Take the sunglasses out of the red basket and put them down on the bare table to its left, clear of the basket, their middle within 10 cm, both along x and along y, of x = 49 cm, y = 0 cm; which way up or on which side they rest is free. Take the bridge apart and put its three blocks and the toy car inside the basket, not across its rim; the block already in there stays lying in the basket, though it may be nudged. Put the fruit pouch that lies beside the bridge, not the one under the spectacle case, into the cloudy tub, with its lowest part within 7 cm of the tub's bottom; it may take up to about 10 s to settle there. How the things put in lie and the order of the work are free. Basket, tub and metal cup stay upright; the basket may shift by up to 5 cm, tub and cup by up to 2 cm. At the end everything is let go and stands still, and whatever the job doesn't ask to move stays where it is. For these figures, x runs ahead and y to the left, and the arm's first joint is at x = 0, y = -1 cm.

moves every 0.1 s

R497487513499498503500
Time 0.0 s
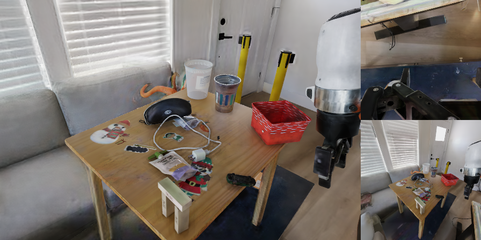C532 R589599346517597483426501432088e681507302

R495473526498496506500
R492461540497493509500
R492454549497492509500
R494458550497492508500
R494464549497492507500
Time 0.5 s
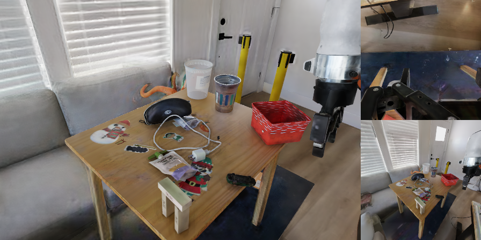C532 R586587359505598481431490428088e680506305

R494474549497491506492
R493481550497491505492
R493485551497491505494
R492490554498492505492
R491494556498492506492
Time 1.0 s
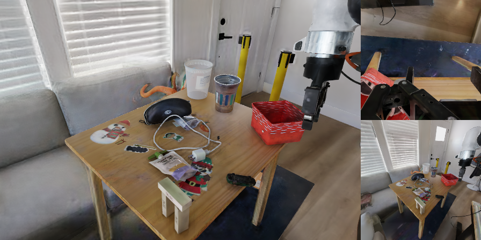C532 R583582374498597477438481423078e675503311

R490498557499492506494
R489500557499492507492
R488500557498492507492
R488500554498493507494
R488499540498495506500
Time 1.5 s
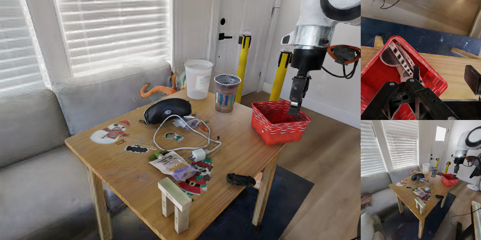C532 R581582392492597475447475419064e666500321

R488498535498495506491
R488497531498495505491
R489496529499496506494
R490497527499496505500
R492497524499497505500
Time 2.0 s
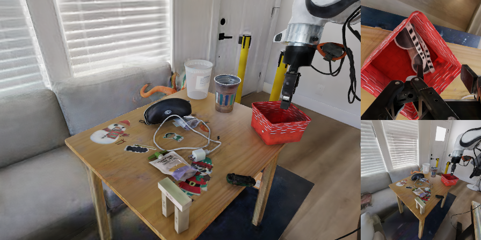C532 R579583403489596473452471417055e659499327

R492497520499497504500
R493497518499498504500
R494496516499498504500
R494496516499498504500
R495496515499498504500
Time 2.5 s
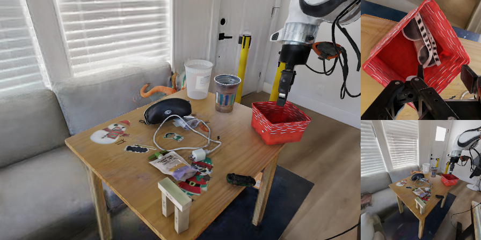C532 R577584408487595472454469417055e656499330

R495496513499498503500
R496496510499498503500
R497496507
R497496505
R498495505
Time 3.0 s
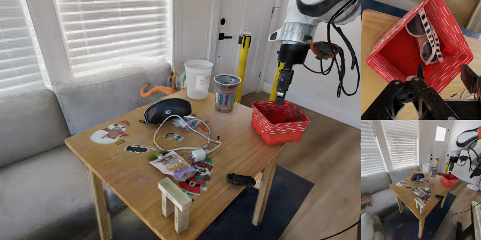C532 R577584410486595472455469416055e654499332

R498495504
R499496504
R500497502
hold
hold
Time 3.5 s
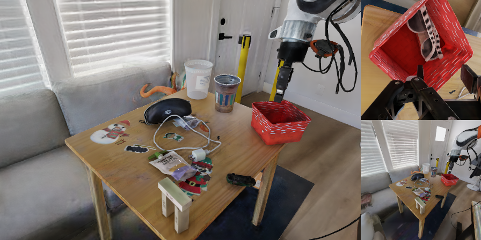C532 R576583411484595471456467416055e654499332

hold
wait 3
R500515495
R500529491
R500542487501501500500
R499540488
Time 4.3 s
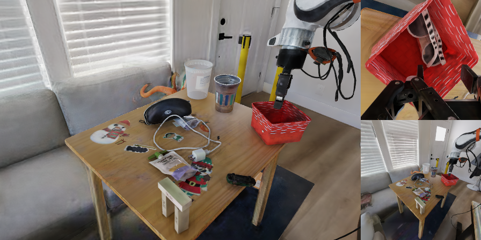C532 R577587410485594470456467417055e653499333

R497538487
R495532488
R495529489
R495526490
R495522491
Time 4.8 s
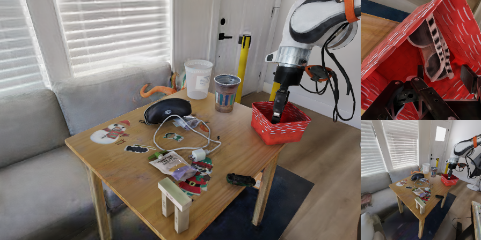C532 R576600406486594470455467417055e652499333

R495519493
R495516494
R496514495
R496513496
R497513496
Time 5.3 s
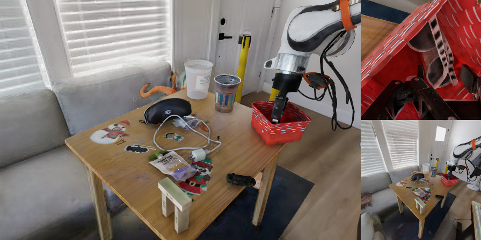C532 R576604405486594470455467417055e652499333

R498514497
R498511497
R497509497
R497506497
R497505497
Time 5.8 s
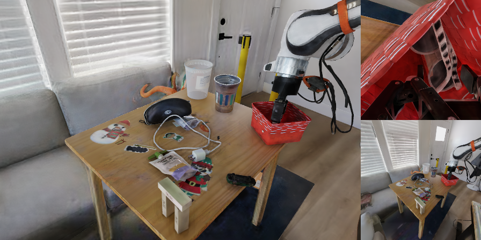C532 R576606404486594470455467417055e651499334

R497504498
R497504497
R498504497
R499502497
R500500498
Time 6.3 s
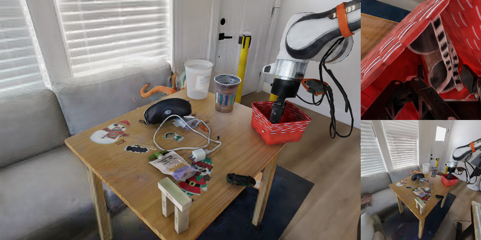C532 R575608404485595471456468416055e651499333

R501497498
R501496498
R501497499
R501498499
hold
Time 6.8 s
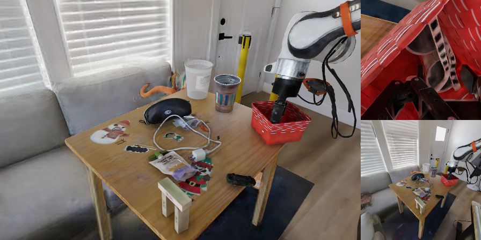C532 R575607404484595472456468416055e652499333

hold
hold
hold
R500501501499501499460
R500500501499501499460
R500500501499501499460
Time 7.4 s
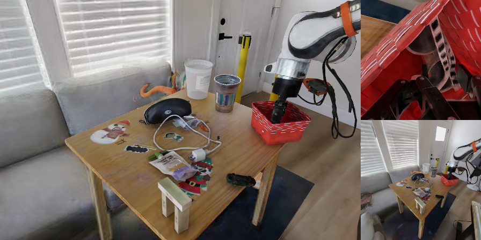C532 R575607404484595472456468416044e652499332

R500500501499501499460
R500500501499501499460
R500500501499501499460
hold
hold
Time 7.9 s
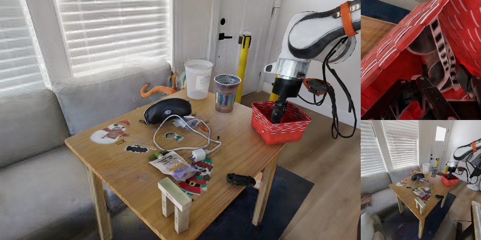C532 R575607404484595472456468416044e652499332

R500476503
R499452504
R499430506
R500418507
R503438505
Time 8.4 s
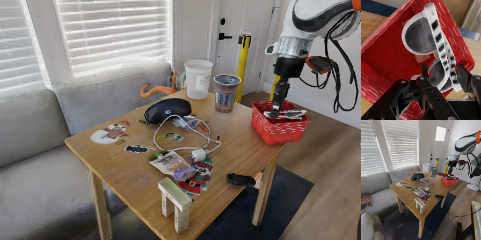C532 R573589405483594469455465418044e654499331

R506464504503499499490
R507487502503499498490
R507500502502499497490
R506502502502499497490
R506502502502499497490
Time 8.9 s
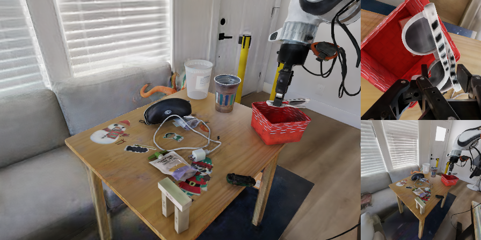C532 R574583405483594470456465417044e656499330

R504501501502499498490
R502501500
hold
hold
hold
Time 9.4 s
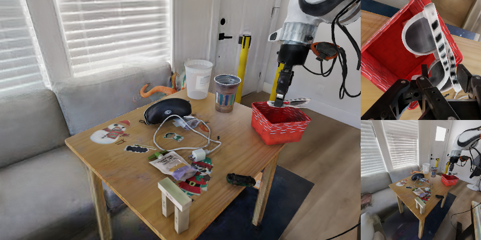C532 R575583405485594471456467417044e656499330

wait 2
R488500491504497499490
R476500483507494498490
R465500476510492497490
R459500472511491497490
R458500471512490497490
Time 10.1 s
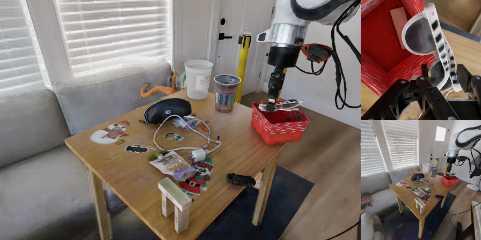C532 R565583398491597478462477411044e654499328

R460500473512490498490
R461501474512490498490
R461501475512490498490
R461502476511490498490
R461509477511491498490
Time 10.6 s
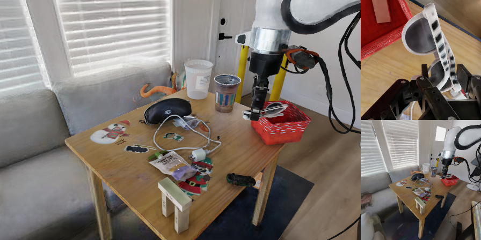C532 R551582387498600492474492404044e652499326

R461516479510491497490
R471531487507494498490
R481542493504496499490
R490548499
R495538502
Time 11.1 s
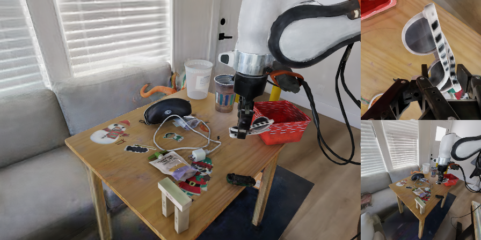C532 R543594382501600500480500402044e647499327

R496533501
R496527501
R496525501
R497523500
R497521500
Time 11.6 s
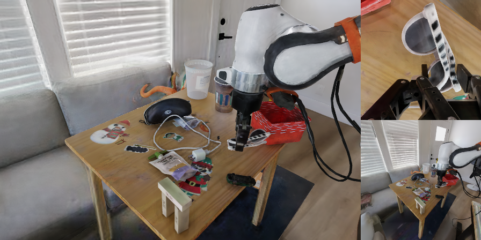C532 R543603382501600500481500402044e644499329

R497518500
R496515501
R496514501
R496513501
R496513501
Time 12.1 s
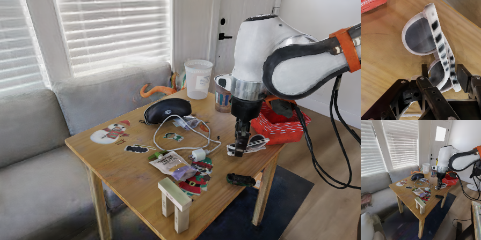C532 R543607381501600500481500402044e643499329

R496511501
R496509501
R496506501
R496505501
R496504501
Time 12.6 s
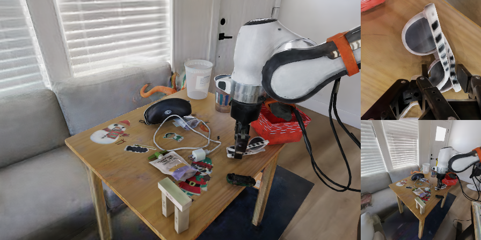C532 R543609381501600500481500402044e642499330

R496504501
R497503500
R498502500
hold
hold
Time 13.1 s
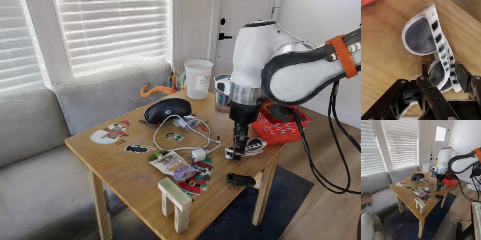C532 R542610381500600500481500402044e642499330

hold
hold
hold
R500500500500500500514
R500499500500500500513
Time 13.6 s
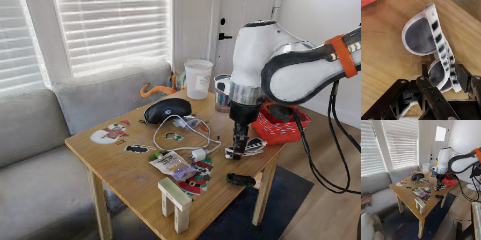C532 R542610382500600500481500402044e642499330

R500499500500500500513
R500499500500500500507
R500480500
R500461499
R499450484500497500500
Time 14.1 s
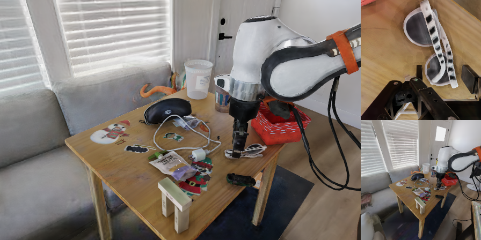C532 R542606382499600500481500402057e643499329

R500445469500495499500
R500458455500492499492
R500472451499492499492
R502486462499494499495
R504494468499495498494
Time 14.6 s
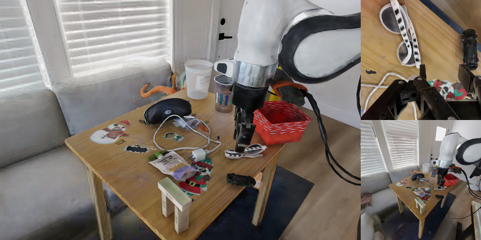C532 R539593369498600502490501401048e649499325

R506497471498496498494
R506497472498496498495
R506496473498497499500
R506495476498497499500
R506495478498498499500
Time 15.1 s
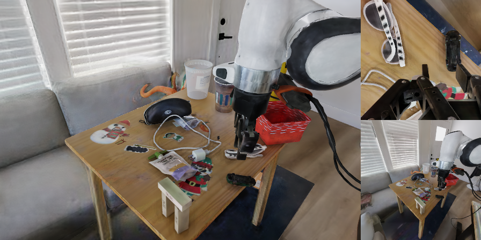C532 R538593362499600502495502400043e650499324

R507495481
R507496482498499499500
R507496482498498499500
R506497482498498499500
R506497484
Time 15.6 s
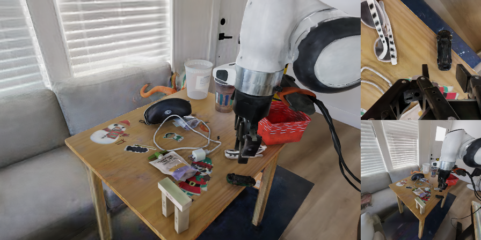C532 R538592358499600502498502400043e651499323

R507497487
R507497489
R508497491497501499500
R508498491497501499500
R508498491497501499500
R507498491497500499500
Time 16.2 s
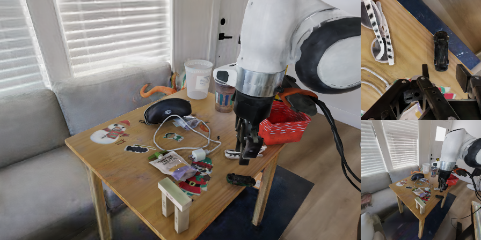C532 R538592357500600502498502400043e652499323

R506497492
R504498495
R502499498
hold
hold
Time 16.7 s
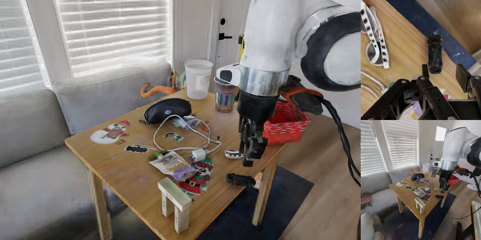C532 R540591354500600500497500400043e653499322

R499501502
hold
hold
hold
hold
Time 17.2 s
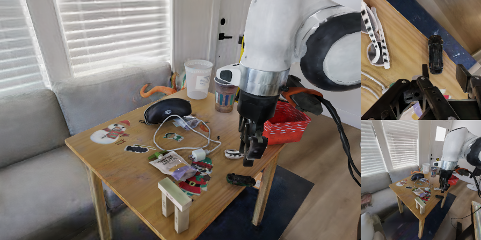C532 R540591355500600500498500400043e653499322

R498515500
R498530500500498500500
R497543500
R495551501
R495545501
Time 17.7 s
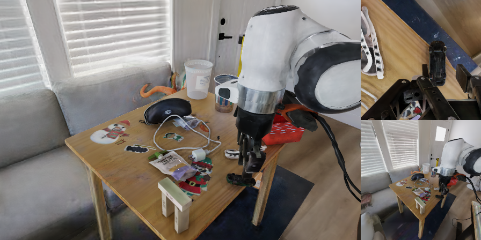C532 R541602354501600500499500400043e650499323

R495537501
R495522502501499501460
R494511502501499502460
R494504502501499502461
R495501502501499502470
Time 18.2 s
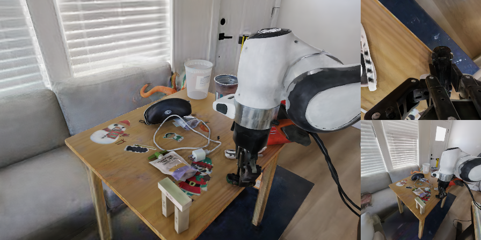C532 R541609354501600499500499400025e647499324

R495501502501500502475
R495501502501500502476
R496501501501500501476
R498502501
R499485501
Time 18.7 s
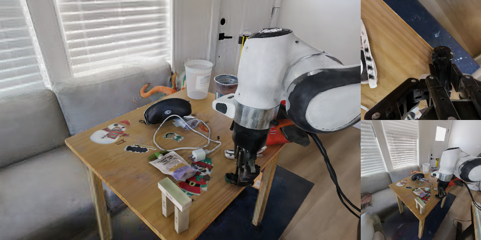C532 R539609354500600500500500400025e647499324

R500469500
R501453500
R504441499
R506435499
R507435499
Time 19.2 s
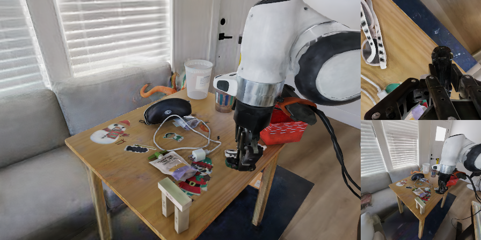C532 R539594355499600500500500400025e651499323

R506453499
R506472499
R505488500
R505495500
R505496500
